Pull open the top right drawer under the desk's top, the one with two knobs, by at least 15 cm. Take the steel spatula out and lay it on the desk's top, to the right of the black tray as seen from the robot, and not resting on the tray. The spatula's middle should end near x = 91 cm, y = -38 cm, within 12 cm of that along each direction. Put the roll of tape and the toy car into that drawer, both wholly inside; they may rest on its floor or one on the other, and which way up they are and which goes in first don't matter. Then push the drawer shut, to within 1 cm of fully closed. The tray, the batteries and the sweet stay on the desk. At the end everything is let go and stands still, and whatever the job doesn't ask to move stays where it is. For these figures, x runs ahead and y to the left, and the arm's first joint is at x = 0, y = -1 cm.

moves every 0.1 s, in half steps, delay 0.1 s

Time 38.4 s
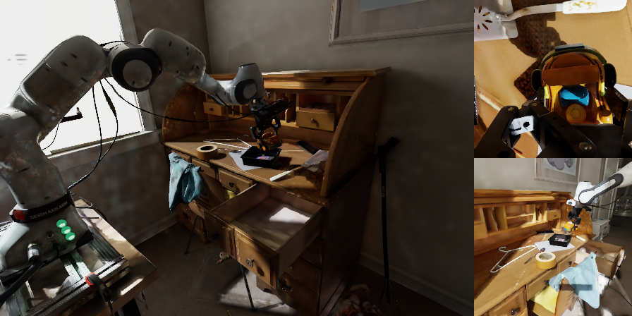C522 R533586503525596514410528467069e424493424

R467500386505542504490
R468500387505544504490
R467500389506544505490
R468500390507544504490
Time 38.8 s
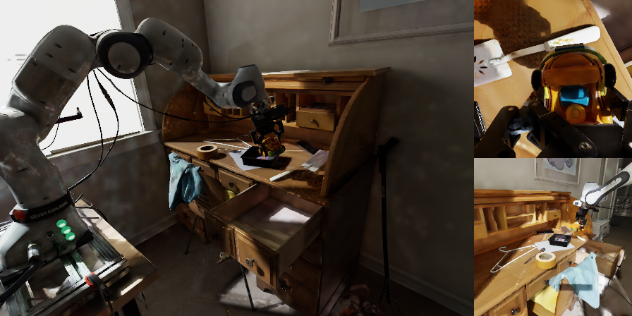C522 R532587487526596510405527486069e422486419

R469500393506542502490
R469500393506542502490
R469500393506542502490
R469500396506544502490
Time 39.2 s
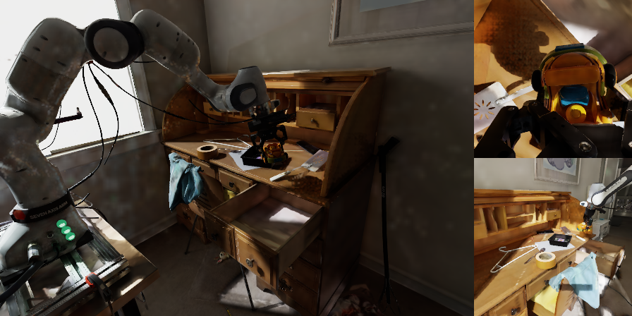C522 R532589472525597505403525505069e420481414

R469500396507544501490
R470500397507544501490
R471500400507542501490
R471500400507542501490
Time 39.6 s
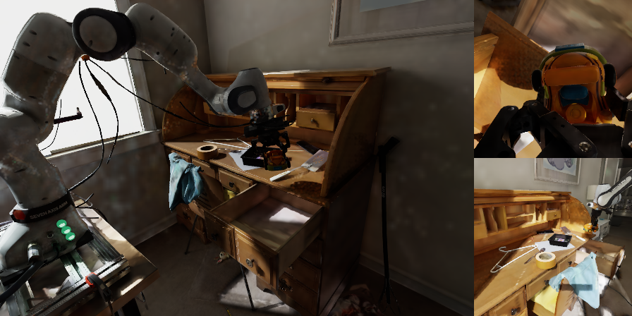C522 R532591457525597501406524525069e419477411

R472500401507540501490
R472516407507540501490
R473530413507540501490
R473540421507540501490
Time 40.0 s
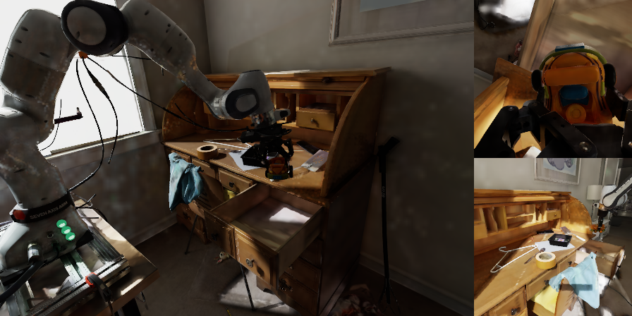C522 R531593442524597497412522542069e418475408

R474558435507536501490
R479570448508534499490
R483582456508532499490
R488594465507530498490
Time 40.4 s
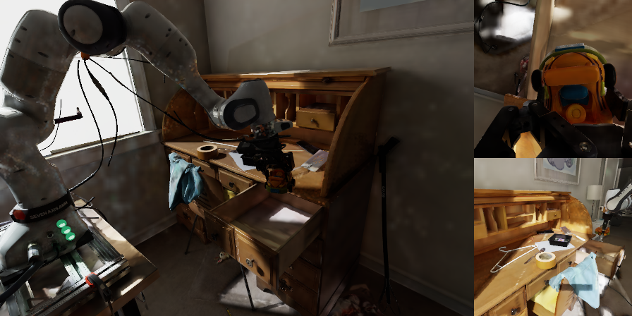C522 R529600431522597495420521557069e419476407

R489598470506530500490
R493600475506528500490
R496600483506522500490
R501600490505518497490
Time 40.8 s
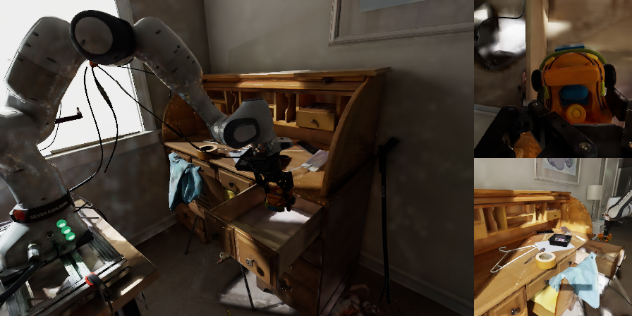C522 R527614425519598493428519567069e423482407

R505598494504516495490
R506600500504510495490
R508602507503506497490
R508602512
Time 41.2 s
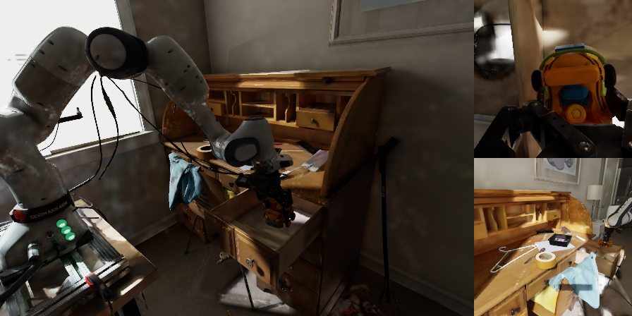C522 R527629423519598493431518570069e428490408

R508604512
R509604511502504494490
R509604508502504494490
R509594508502504494490
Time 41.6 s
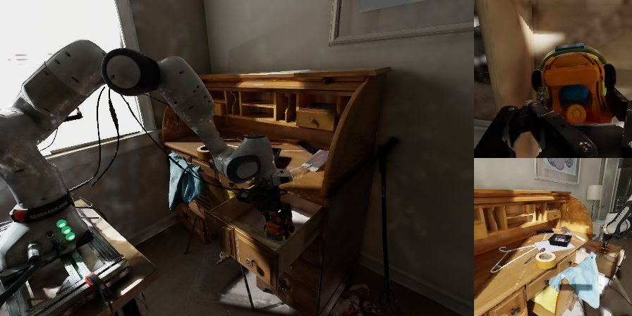C522 R527643424519598493431518570068e432501409

R509586508
R509556508
R509532508
R508512507
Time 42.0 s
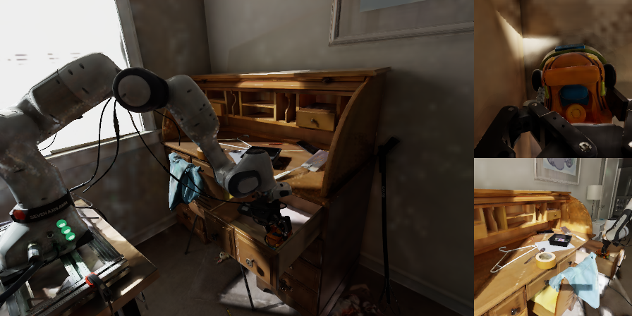C522 R527655424519598493431518570068e435510410

R506502505
R503498505
hold
R497502503
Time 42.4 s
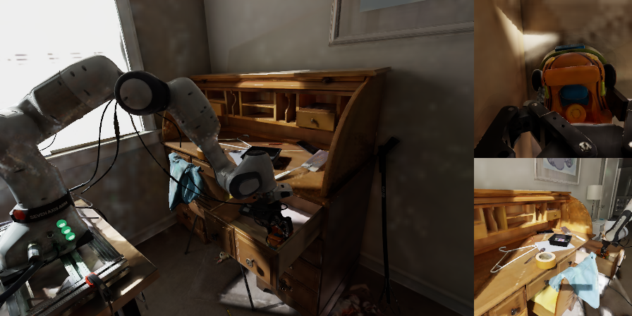C522 R528655424520598493432519570068e435512410

R496504502
R494504500500500500514
R494504498500500500514
R496452499502500501514
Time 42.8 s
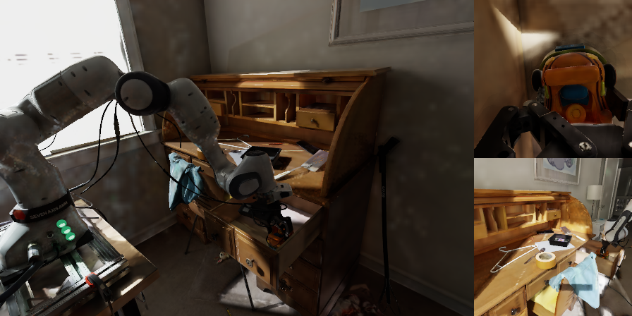C522 R528656425521598494433519571072e435512411

R496402499502500501507
R491356498
R481324497
R470360495498500509500
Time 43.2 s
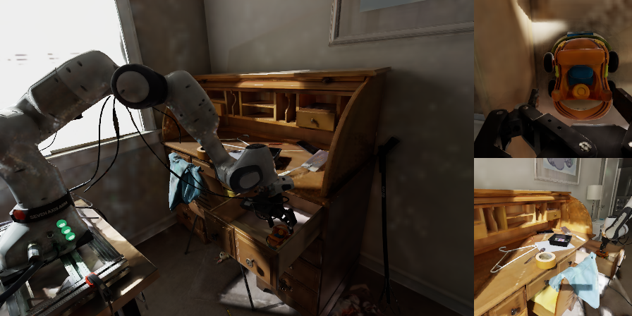C522 R531649425524597494434520572082e434508411

R455360500498498509500
R445362508499496510500
R441352512499496510500
R440336514499496510500
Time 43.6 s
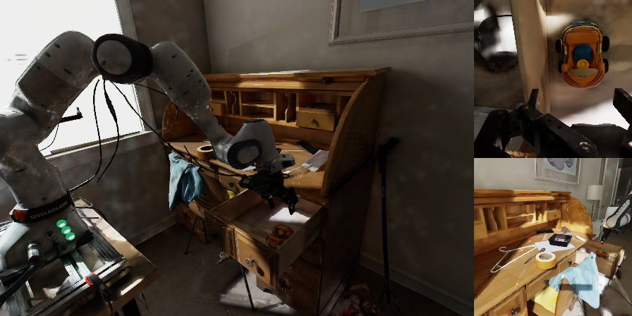C522 R532625426524597494435521573082e428490409

R441324512498496509500
R447370506498496509500
R447370506498496509500
R452408503499496507500
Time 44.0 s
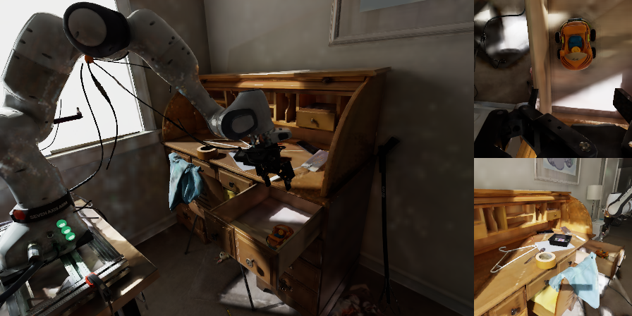C522 R529603428524597494435521573082e419476408

R459430501499496507500
R466458499499496507500
R470478498499496507500
R474490496499496507500
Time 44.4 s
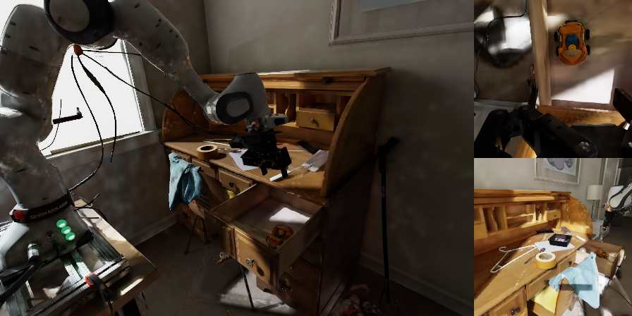C522 R526593429523597494435520573082e414470407

R477494499499496507500
R479494497499496507500
R480492499499494507500
R484490500499494504500
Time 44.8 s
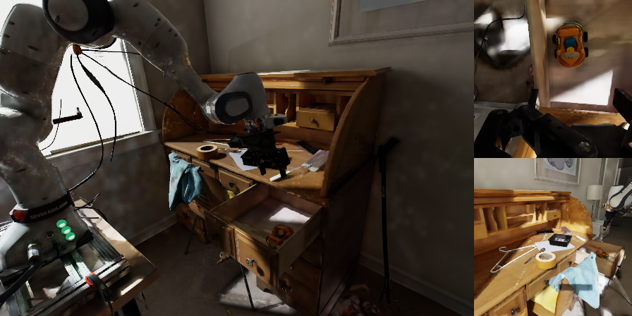C522 R525593429522597494435520573082e413470407

R489490498
R493492496
R497498495
R501500496
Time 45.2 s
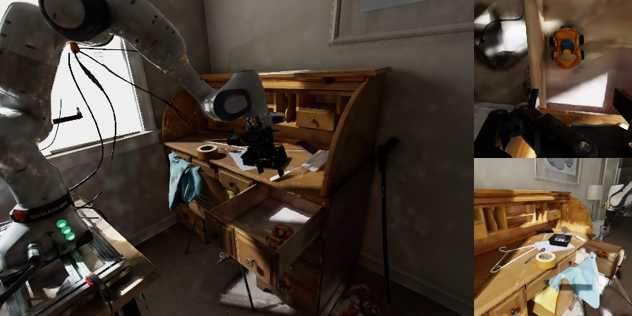C522 R523592429521598494433519571082e412468406

R503504497
R503504500
R503502503
R504502501
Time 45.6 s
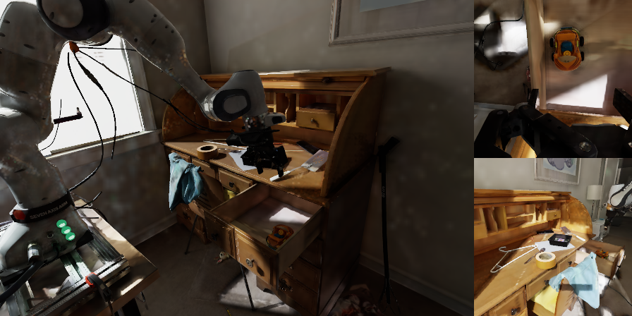C522 R523592429520598494432518571082e412468406

R504502501
R504502501
R506502500
R506502500
R506502521e505506510
R504502581502498501500e509516529
R497504670505494504500e511532563
R479506774505490507500e513550604
R480508735505492507500e513548591
R451512790505490510500e508564616
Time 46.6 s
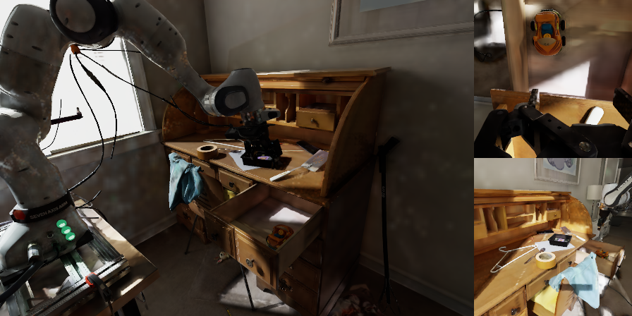C522 R520591451519598497428516568082e412470413

R414516826505488512500e498578633
R433516750505494510500e497566606
R385518795504490511500e483580626
R422518695502496507500e489562589
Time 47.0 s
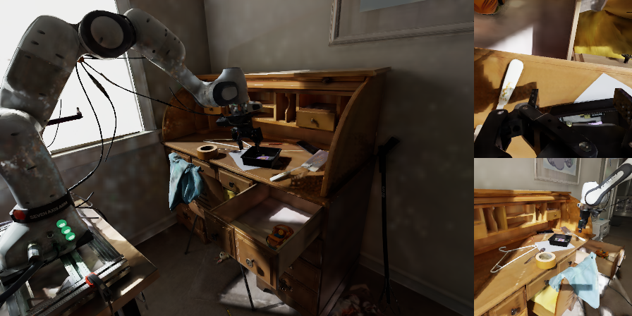C522 R506591495514599502423510562082e410477429

R374516735502492510500e472574605
R326516760502488513500e454582616
R359514704501492511500e462570595
R333516707499490510500e451574595
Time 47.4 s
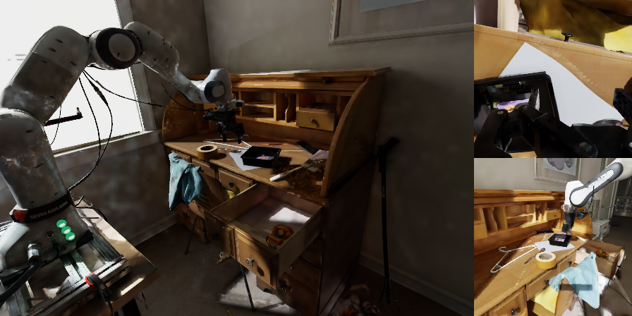C522 R484592529508600504418504557082e405484442

R346516671499492510500e452572583
R378516630498496509500e462562565
R428514583e477550544
R476512540
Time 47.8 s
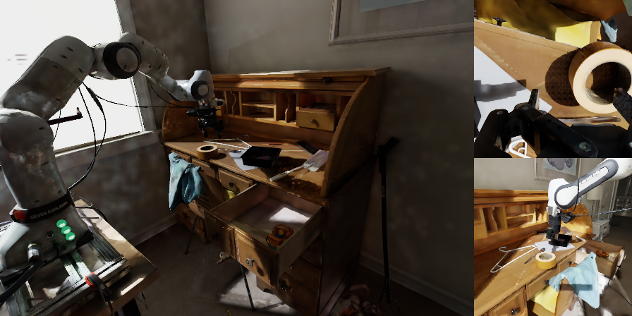C522 R460593553503600505414500552082e397490453

R507510514
R514508505
R510508504
R505508504
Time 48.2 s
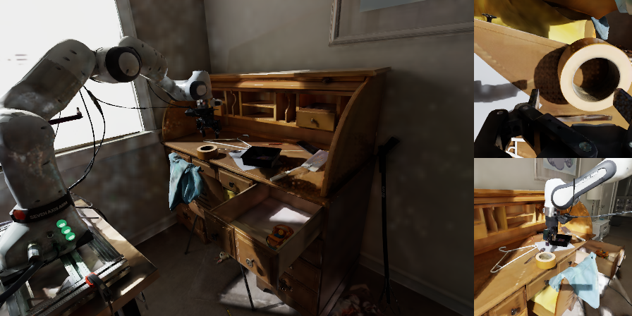C522 R458593556503600504414500552082e397493455

R500508506
R499508504
R499504504
hold
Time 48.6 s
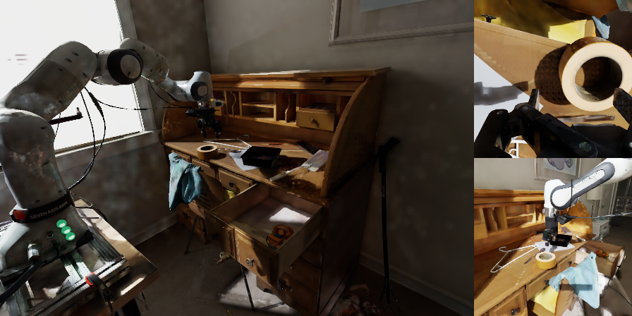C522 R459594557502600504415500553082e397495455

hold
R497496500
hold
hold
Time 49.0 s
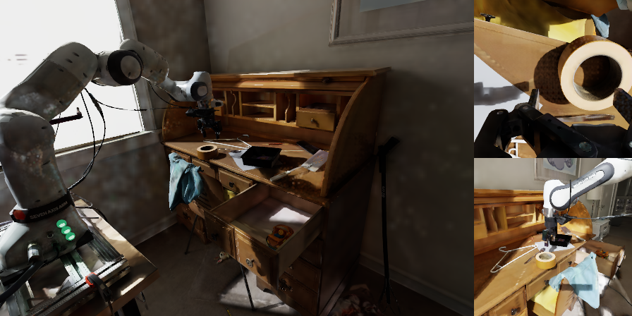C522 R459594557503600504415500553082e397495456

R501500496
R500500497
hold
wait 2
R503528503502500501469
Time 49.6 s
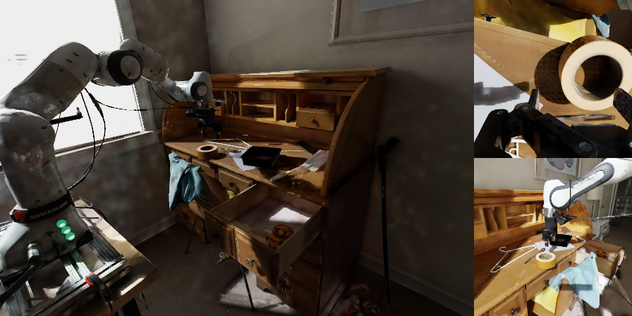C522 R459594557503600504415500553082e397496456

R508558509502500501469
R514584515502500501472
R518600519503498500481
R521606521504498498490
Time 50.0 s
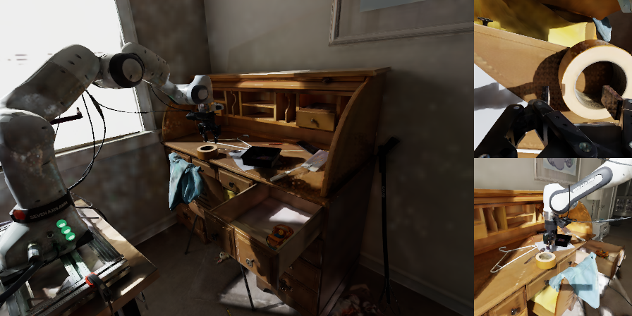C522 R458599556502600502415500553061e397497457

R518592519505498497500
R515576516505498497500
R514546515505498497500
R514522515505498497500
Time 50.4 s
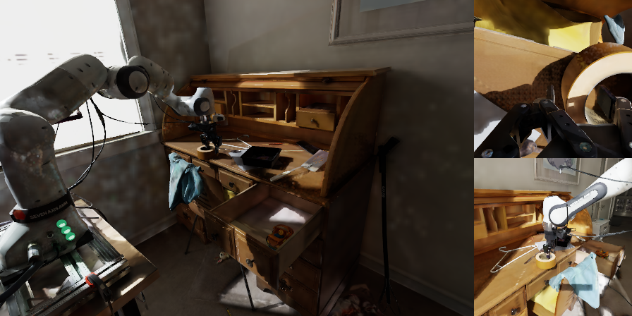C522 R458614557501600502415500553051e399507459

R514506515505498497500
R515498513505498497500
R514500512505498497500
R512502511
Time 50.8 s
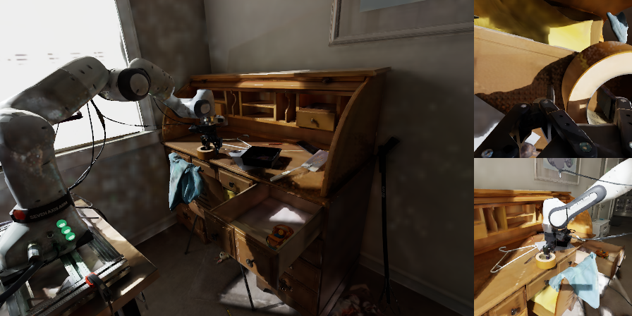C522 R459615558502600502415500553051e399509460

R510504506
R507506504
R506506502503498500460
R504504501500498500460
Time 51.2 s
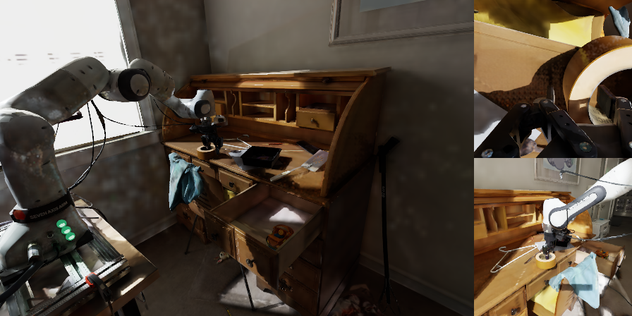C522 R460616559503600504415500553051e399509460

R500502500500500500460
R499500502500500500462
R497498500500500500471
R497498500499500502476
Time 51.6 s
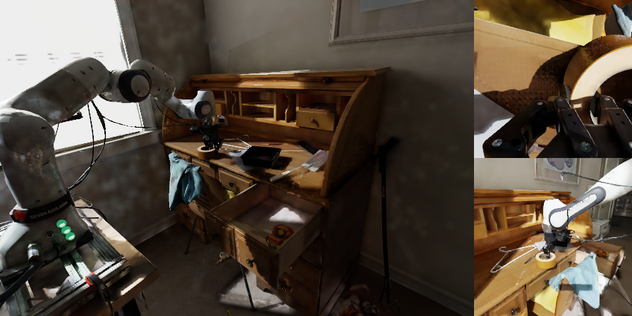C522 R461616559503600505415500553024e399509460

R497450500499500502476
R498400499499500502476
R504358477
R507328453
R502360449
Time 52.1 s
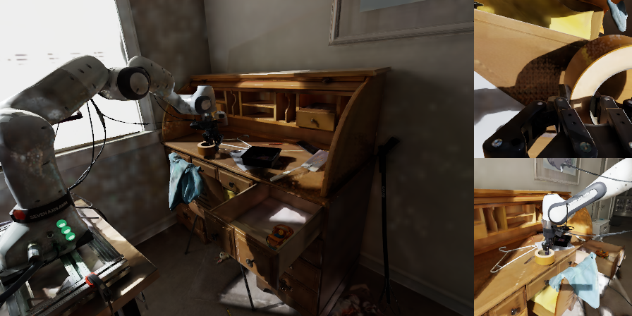C522 R462607560504600506415500553024e399506459

R497392434
R490426430495500503490
R483460440495500503490
R480476453
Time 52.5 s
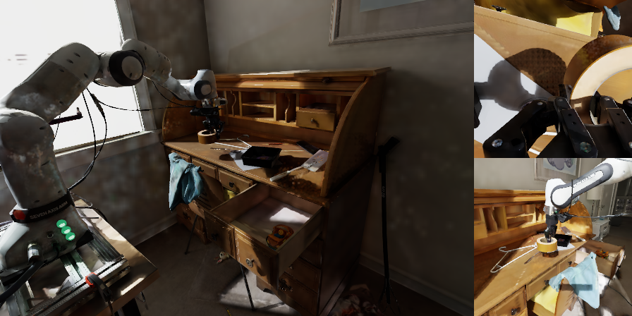C522 R465592555504600506415500553024e399496455

R482482466
R483484474
R486482480
R489482482
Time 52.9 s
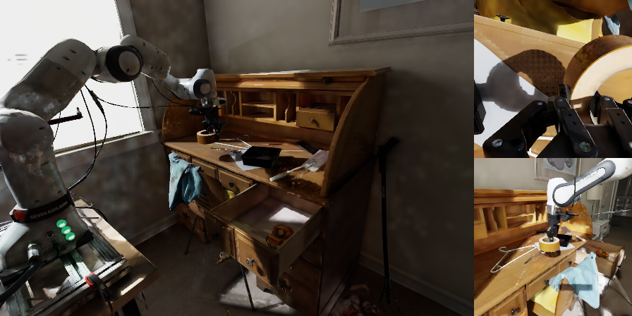C522 R464591553503600505415500553024e398492453

R489488485
R491500486
R492508491
R498512496
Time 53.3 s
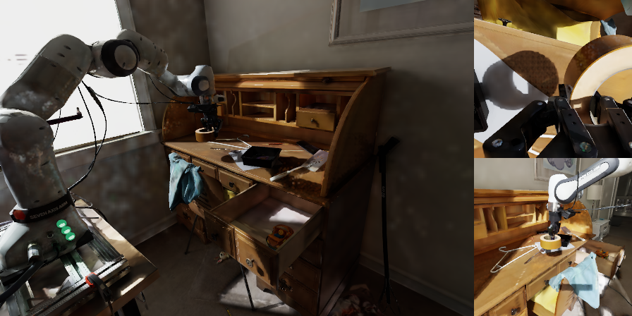C522 R463588551503600504415500553024e397488451

R502510501
R505506504
R505502507
R505500507
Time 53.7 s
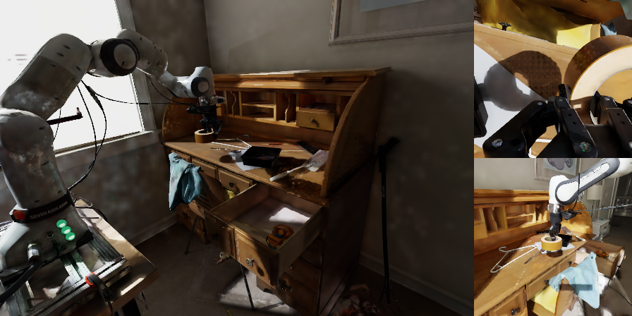C522 R462589550503600504415500553024e397488451

R505500507
R505500507
R505500507
R505500507
R503502505
R502504504
R503504503
R502504501
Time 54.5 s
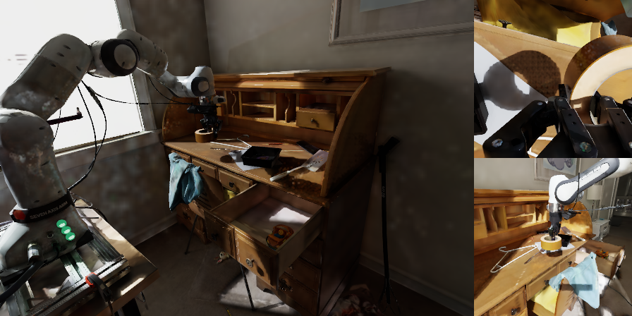C522 R463589550503600504415500553024e397488451

hold
hold
hold
hold
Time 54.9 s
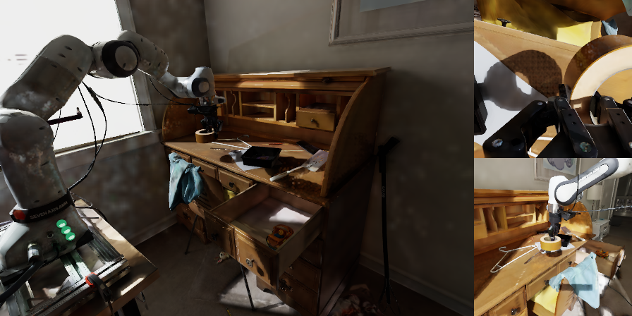C522 R463589551503600504415500553024e397489452

R498498496
R498498496
R498498496
hold
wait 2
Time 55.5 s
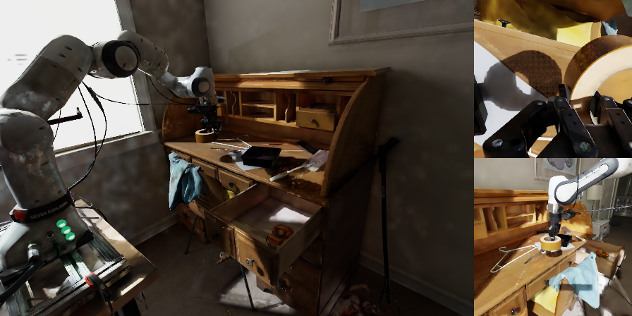C522 R463589551503600504415500553024e398489451

R509500471
R520500443500504500490
R528502416
R531500397502506501490
R529498390503506500490
R522496389503506500490
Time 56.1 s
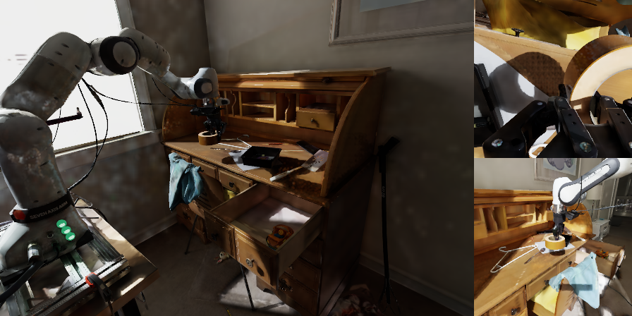C522 R469591542503600503417501555024e399486448

R517494390503506500490
R513494391504506501490
R513494394506506500490
R513494394506506500490
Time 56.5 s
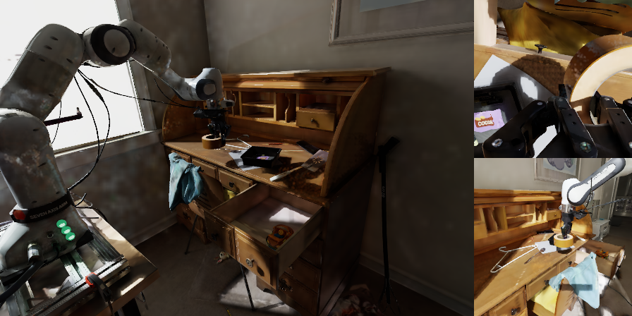C522 R475591527503600501419502558024e400480442

R513496394507506501490
R510496397507506501490
R512494399507506501490
R513494400507506501490
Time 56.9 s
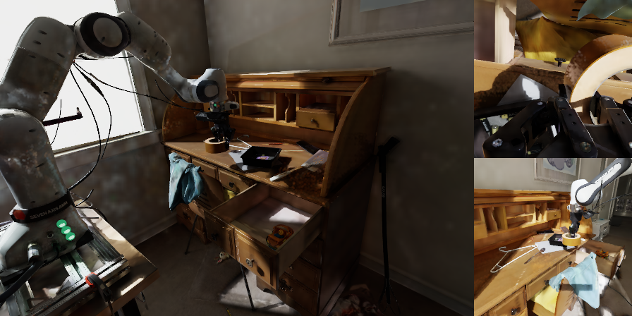C522 R480592513503600501421502561024e401474436

R513494400507506501490
R515494401507506501490
R515494401506506500490
R516494403506506500490
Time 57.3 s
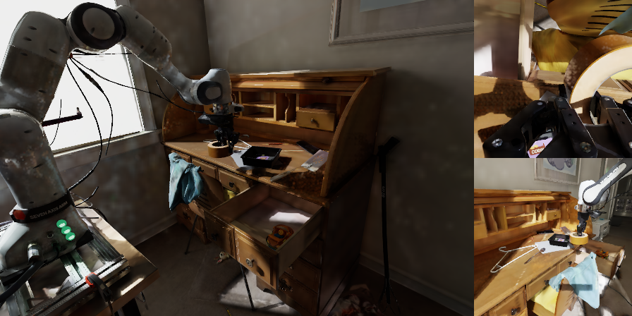C522 R484592498503600501423501563024e401471431

R515494404507506498490
R516494405507506498490
R516494405507506498490
R516492405507508498490
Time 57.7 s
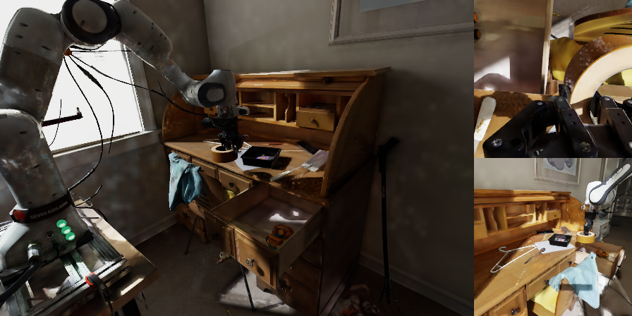C522 R489593486503600501424502565024e402468427

R518492407507508498490
R518492407507506498490
R518494407507506498490
R519496408507506498490
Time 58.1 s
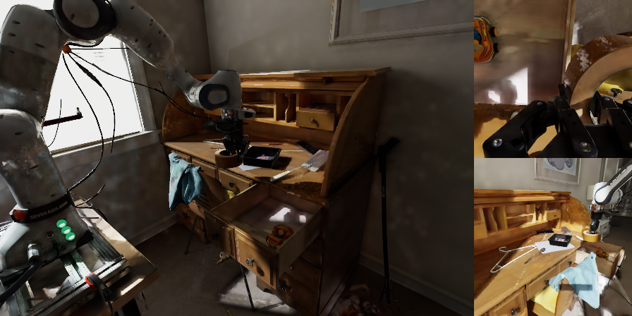C522 R494593470503600500427502568024e403466421

R518498409507506498490
R518510415508506497490
R517522419508506497490
R515542428507504498490
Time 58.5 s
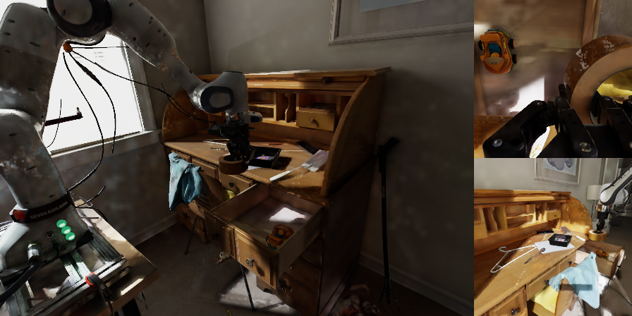C522 R499595457502600501429501570024e405466417

R516560437505504497490
R518574446505502497490
R517588459505502497490
R516596466505500497490
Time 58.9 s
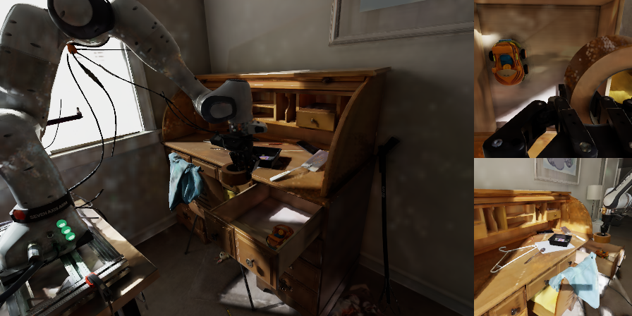C522 R501602446502600502430500571024e408468415

R515598473505500497490
R516598479505500497490
R519598482505500497490
R523596483504502495490
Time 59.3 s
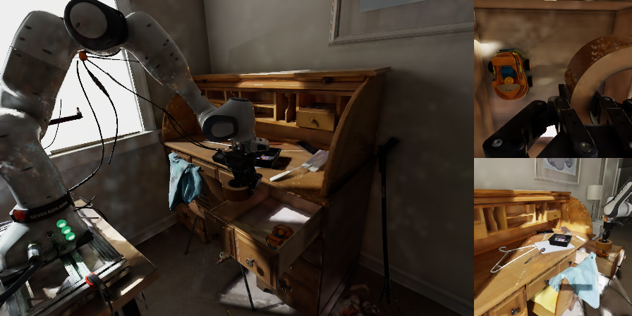C522 R501614441502600501430500571024e414474416

R522598490505502494490
R520602496505502494490
R516602503505500497490
R512604508505500497490
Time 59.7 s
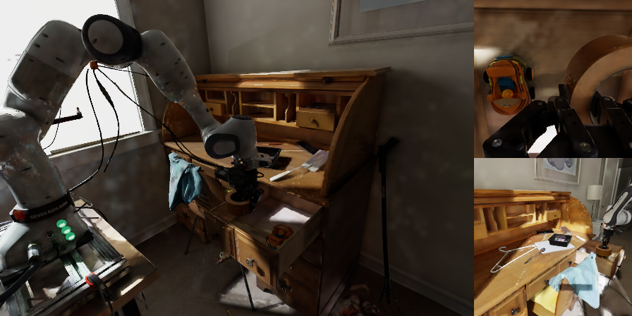C522 R502630439502600501430500571024e421483417

R512604511505502497490
R511602512504502495490
R509604511504502495490
R511604509505502494490
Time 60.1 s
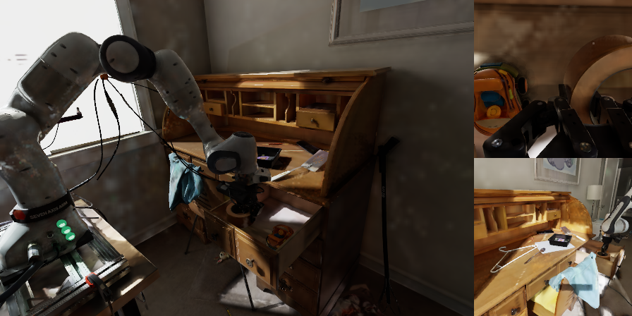C522 R502643439501600501430500571024e426492419

R512600508505502494490
R513572503504502495490
R514542502505502497490
R514518502505502497490
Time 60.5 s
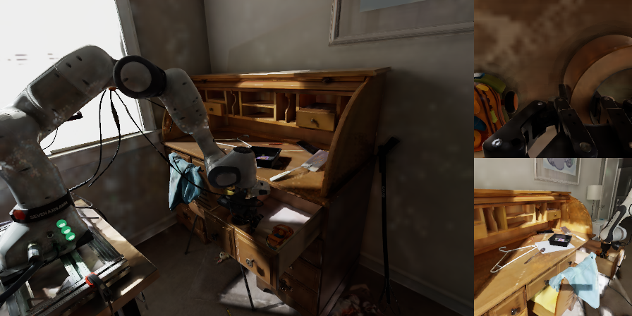C522 R501658440502600501429500571024e430503421

R514502502505502497490
R510498501504502495490
R506500500
hold
